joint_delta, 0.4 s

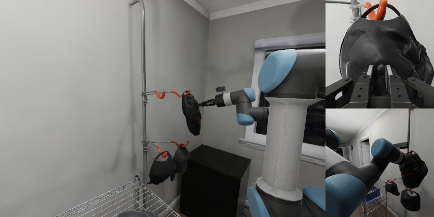R joints -234 -86 116 -177 -33 -29, 592 -233 419, 95 13 -29, 14 -99 0, 17. Camera 59 636 576, 70 -69 -18, -70 -71 1

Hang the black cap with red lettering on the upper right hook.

R500500501499501500490
